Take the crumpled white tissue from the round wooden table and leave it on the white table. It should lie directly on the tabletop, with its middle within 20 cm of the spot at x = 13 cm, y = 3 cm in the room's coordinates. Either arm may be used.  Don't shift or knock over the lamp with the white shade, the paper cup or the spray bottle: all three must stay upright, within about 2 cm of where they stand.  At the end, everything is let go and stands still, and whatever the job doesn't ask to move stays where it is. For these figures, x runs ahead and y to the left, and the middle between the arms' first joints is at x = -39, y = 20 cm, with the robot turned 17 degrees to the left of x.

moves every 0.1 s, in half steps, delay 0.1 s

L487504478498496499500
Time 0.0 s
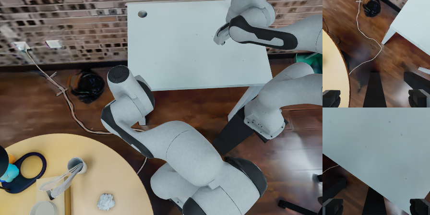C569 R579749430502600498578500563078e647662340 L469749345502600501578498562078e539662255

L474506452498492499500
L455510423498486496500
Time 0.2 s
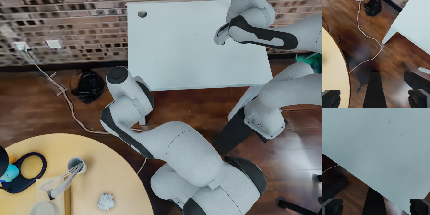C569 R579749430502600498578500563078e647662340 L467749343503600500577498564078e540662255

L451510410498482496500
L442514398496482495500
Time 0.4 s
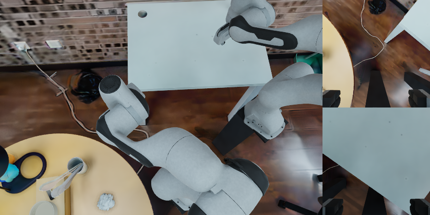C569 R579749430502600498578500563078e647662340 L462750334504600499572497569078e542663254

L438514393496482495500
L436518389496482495500
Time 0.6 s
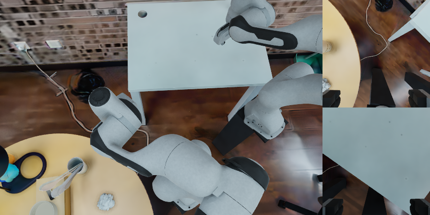C569 R579749430502600498578500563078e647662340 L456752323506600499567497574078e544663254

L436520389495482496500
L438528390495482496500
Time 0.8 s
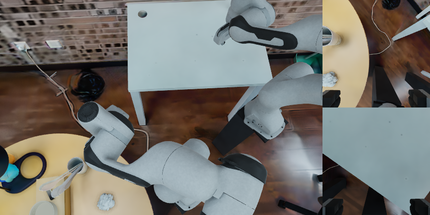C569 R579749430502600498578500563078e647662340 L450754311508600498561497579078e544663256

L440532391496482495500
L448546393496482495500
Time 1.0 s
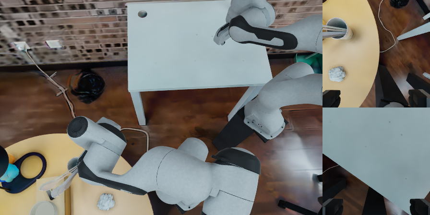C569 R579749430502600498578500563078e647662340 L444757300510599497555497583078e542661259

L453554394495482496500
L462568398497482498500
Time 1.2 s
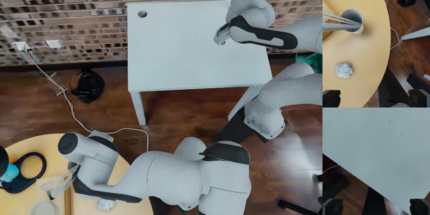C569 R579749430502600498578500563078e647662340 L439762288513599497549497587078e537659262

L467576402498482496500
L478588410496482495500
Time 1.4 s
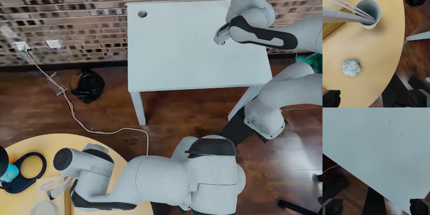C569 R579749430502600498578500563078e647662340 L435769277514599497542497591078e530658265

L484596415495484496500
L494604425495484496500
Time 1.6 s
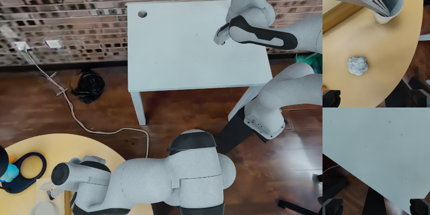C569 R579749430502600498578500563078e647662340 L434779268517599496536497593078e520656268

L500608430498482496500
L506598446496480495500
